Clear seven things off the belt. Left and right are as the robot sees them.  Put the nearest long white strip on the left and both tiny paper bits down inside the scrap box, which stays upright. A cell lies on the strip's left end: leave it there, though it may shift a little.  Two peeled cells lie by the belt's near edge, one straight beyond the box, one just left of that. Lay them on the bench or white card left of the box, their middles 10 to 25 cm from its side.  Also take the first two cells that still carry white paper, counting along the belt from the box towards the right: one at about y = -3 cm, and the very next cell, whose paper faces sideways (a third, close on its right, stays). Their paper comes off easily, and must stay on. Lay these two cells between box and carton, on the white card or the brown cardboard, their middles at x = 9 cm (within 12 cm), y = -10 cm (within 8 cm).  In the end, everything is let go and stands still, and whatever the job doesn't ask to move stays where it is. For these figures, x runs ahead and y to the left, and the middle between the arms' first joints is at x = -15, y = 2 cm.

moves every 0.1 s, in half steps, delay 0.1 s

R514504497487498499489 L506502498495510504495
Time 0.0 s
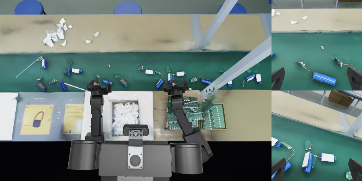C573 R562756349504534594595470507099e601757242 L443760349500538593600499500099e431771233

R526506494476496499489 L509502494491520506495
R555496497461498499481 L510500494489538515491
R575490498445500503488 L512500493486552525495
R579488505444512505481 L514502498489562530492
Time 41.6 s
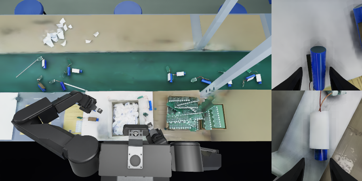C573 R525785268479589540589500546039e606754238 L425786308499600499452499412043e370699279

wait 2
R500482500 L500484500
R500462500 L500468500
R496424501507502508500 L495444509
R491394504516502513500 L491422516
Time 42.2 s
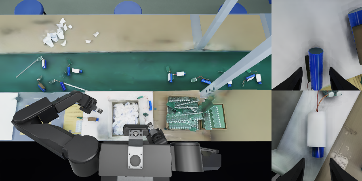C573 R526781269482589542589497546039e605754237 L426784307500600496453497412043e370698279

R489408494518500519500e497500449 L458436545506500500500
R489434489519498520500e507492441 L427458566
R503470486506500510500 L401484598504488505500
R506488493 L390492613504482505500
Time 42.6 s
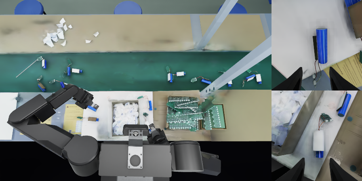C573 R524766269473580553589499546039e604755231 L420775315502600496449498414043e369693279

R506498498 L390504618504476505494
R506498498 L407510617501474504494
R506498498e503496481 L416520607501478504492
R506498498e504496477 L419526598503480503500
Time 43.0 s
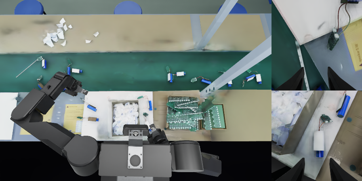C573 R524765269473580554589499546039e605754230 L401777336501600498461498408036e372693283

R506500493 L430526561501484504500e529484546
R500500496 L443520540500488504500e523486536
L467504520499494503500
L479498513502498506500
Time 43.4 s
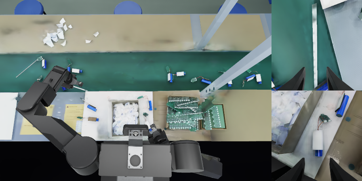C573 R525765269473580554589500545039e605754227 L391783347502600498469499405033e377692291

L493494505
L495492504
L496492501
L496492501
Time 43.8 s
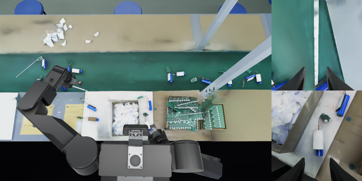C573 R524765269473580553589500546039e605754227 L390783348501600499470499405033e377692292

L496494501
L496496501
L497498497
hold
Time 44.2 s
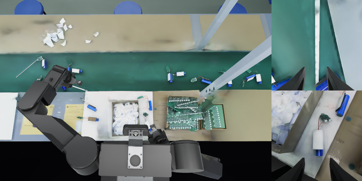C573 R525765269473580553589500546039e605754227 L389782349500600499469499405033e377692292

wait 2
L501516497
L500532496
L496548491
L493562483494498502500
L498558484493498503500
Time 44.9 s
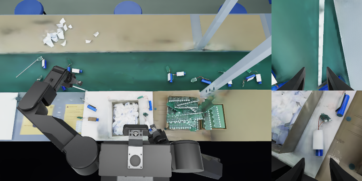C573 R525765269473580553589500546039e605754227 L389785350501600502470502405033e378693292

L500544489
L498532494
L494528491
L496528489
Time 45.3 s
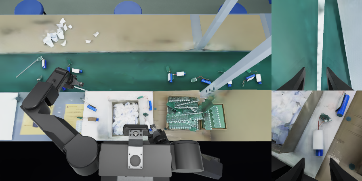C573 R525765269473580553589500546039e605754227 L389790349501600501470501405033e379696294

L497526488
L500524489
L500524489
L500522489
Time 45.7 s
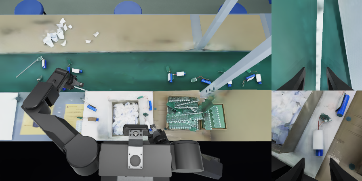C573 R525765269473580553589500546039e605754227 L389792349501600501470501404033e380696294

L498522490
L498520490
L498520490
L500520489496502501495
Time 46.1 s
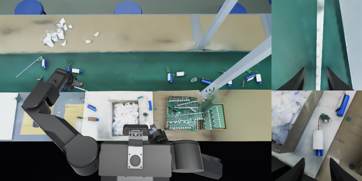C573 R525765269473580553589500546039e605754227 L389792349501600501470501404033e380697294

L500520489496502501495
L501516491496500501494
L500508494498500501494
L500508496498500501494
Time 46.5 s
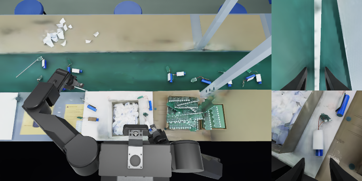C573 R525765269473580553589500546039e605754227 L389793349500600500470500405026e380697294

L502506495498502501494
L502506495498502501494
L502506495500500500494
L502506495498500501494
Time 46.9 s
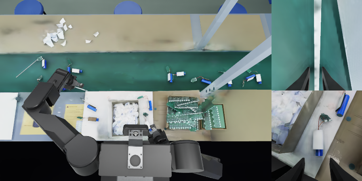C573 R525765269473580553589500546039e605754227 L389793349500600500470500405018e380697294

L502506495498500501494
L502506495499502498494
L503506497499502498495
L502506495500500500495
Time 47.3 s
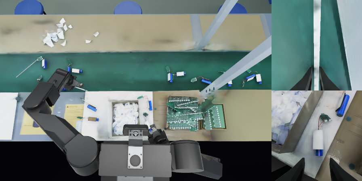C573 R525765269473580553589500546039e605754227 L389793349500600500470500405010e380697294

L500506496498500501495
L500500500500500500495
L500500500500500500495
L500500500500500500495
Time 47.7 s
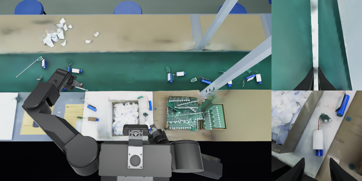C573 R525765269473580553589500546039e605754227 L389793349500600500470500405006e380697294

L500500500500500500507
L501498502
L501496504
L516492507
L532488511
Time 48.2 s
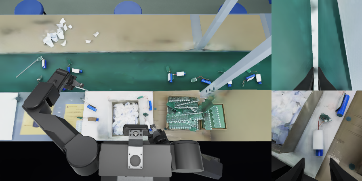C573 R525765269473580553589500546039e605754227 L389793349500600500470500405006e380697294

L547462515
L559438519
L545430525505504496500
L525428531507502497500
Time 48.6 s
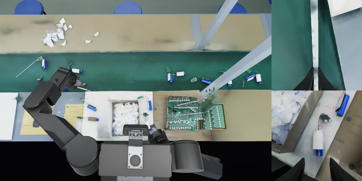C573 R525765269473580553589500546039e605754227 L395789347498600496470496405006e380697295

L510450524507500497500
L504472516505500496500
L498482512
L494480513
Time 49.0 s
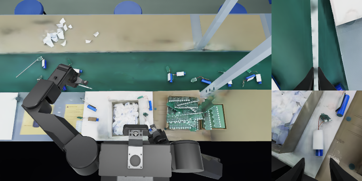C573 R525765269473580553589500546039e605754227 L398784349500600497470497405006e380694295

L493480514506500500500
L493480514506500500500
L495484509
L494492502
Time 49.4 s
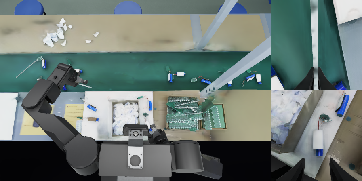C573 R525765269473580553589500546039e605754227 L398782351500600498469498405006e380694295

L494496500
L494496500
hold
hold
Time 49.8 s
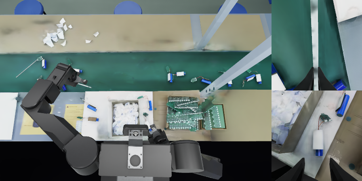C573 R525765269473580553589500546039e605754227 L397782351500600499469499405006e380693295

hold
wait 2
L517492489501504497500
L533484476502506495500
L571470452503514486500
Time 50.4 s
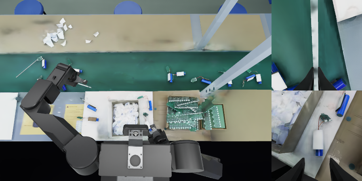C573 R525765269473580553589500546039e605754227 L399780350500600500468500405006e379693293

L593466432502522484500
L614470409502530484500
L623468403504534488500e479492470
L628466401504536490500e489490483
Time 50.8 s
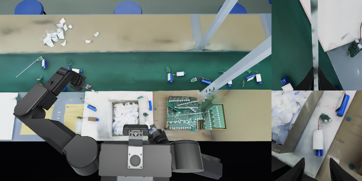C573 R525765269473580553589500546039e605754227 L415772339509600504457508410006e373692286

L622466401507538495500
L624466407512538497500
L625468402513538499500
L632474399511540500500
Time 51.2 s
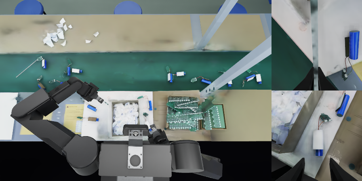C573 R525765269473580553589500546039e605754227 L437764322511599510440514422006e373691286

L641478400509542501500
L646488398501538504500
L640496398496534506500
L630522406486524512500
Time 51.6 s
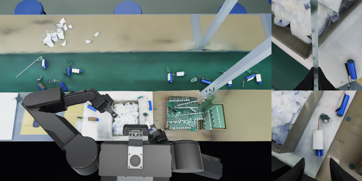C573 R525765269473580553589500546039e605754227 L461760305509599514426516435006e384694299

L622542412474512517500
L586564440478508515500
L553578466485504510500e595532544
L515574479489498509500e551516520
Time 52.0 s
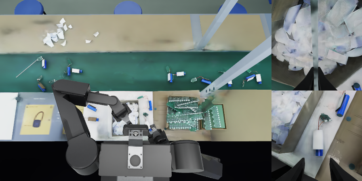C573 R525765269473580553589500546039e605754227 L482767292503600503420504441006e409702317

L503554490495502509500
L510526503
L508516499
L508510493498502501522
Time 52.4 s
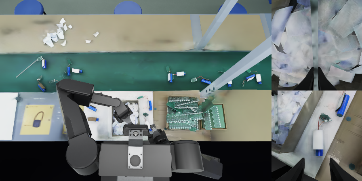C573 R525765269473580553589500546039e605754227 L482774291499600500420500439006e413703318

L507510491498502501522
L507510491498502501514
L506508489
L503506492
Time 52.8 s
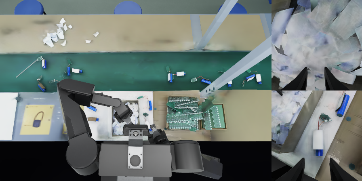C573 R525765269473580553589500546039e605754227 L482775291499600500420500440027e414704319

L501502497
Le503494503
hold
hold
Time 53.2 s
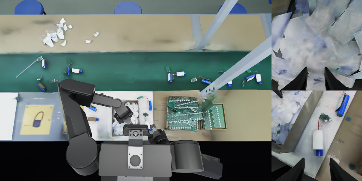C573 R525765269473580553589500546039e605754227 L482776290499600499420499440027e415705319

L501498504
L501498504
hold
L501498504
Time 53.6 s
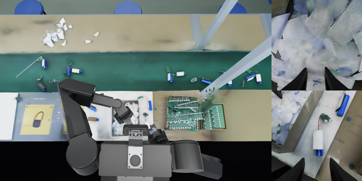C573 R525765269473580553589500546039e605754227 L482776290499600499420499440027e415705319

L501498504
L501498504
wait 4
L498482501
L498464501
L499428498
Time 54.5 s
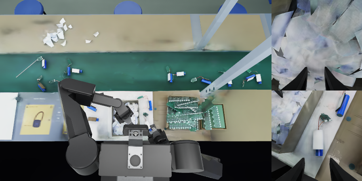C573 R525765269473580553589500546039e605754227 L482775291499600500420499440027e415702320

L501404493e510396520
L506408498502504495500e514388518
L497426499504506500500
L496468484
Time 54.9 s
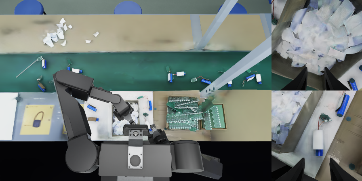C573 R525765269473580553589500546039e605754227 L483758293499600501421500438027e417686323

L498492484
L500498489
L498498490
L498498490
L498498490
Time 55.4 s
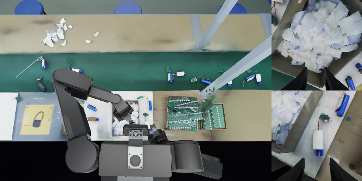C573 R525765269473580553589500546039e605754227 L483756291499600500421499439027e417683323

L499498492
L500498496
hold
hold
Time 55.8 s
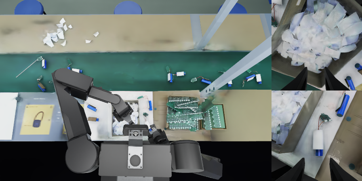C573 R525765269473580553589500546039e605754227 L483756291499600500420499440027e417683323

hold
hold
hold
hold
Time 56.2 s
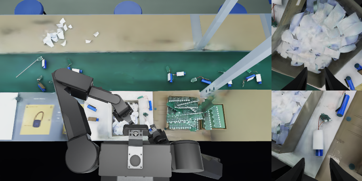C573 R525765269473580553589500546039e605754227 L483756291499600500420499440027e417683323

hold
hold
hold
hold
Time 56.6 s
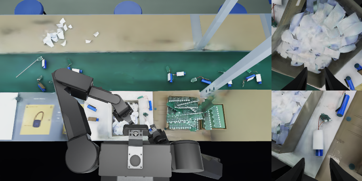C573 R525765269473580553589500546039e605754227 L483756290499600500420499440027e417683323

hold
hold
hold
hold
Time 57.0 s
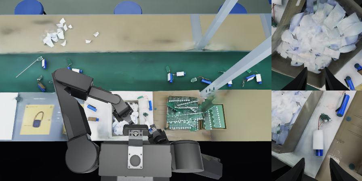C573 R525765269473580553589500546039e605754227 L483756290499600500420499440027e417683323

done
